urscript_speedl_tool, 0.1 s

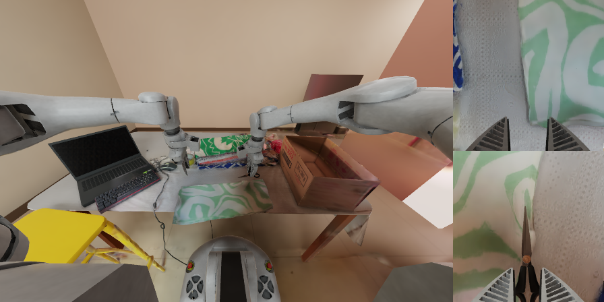R 147 525 559, 0 100 7, -28 -7 96, 28. L -204 443 490, 0 99 16, 2 16 -99, 43. Base. Camera 593, 0 55 83, 100 -1 0

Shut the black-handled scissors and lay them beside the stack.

speedl(in_tool([0.030, 0.079, 0.002, -0.06, -0.04, 0.12]), a=5) # right
rq_move(218) # right
speedl(in_tool([0.000, 0.000, 0.000, 0.00, 0.00, 0.00]), a=5) # left
rq_move(165) # left
set_base([0.000, 0.000, 0.00])
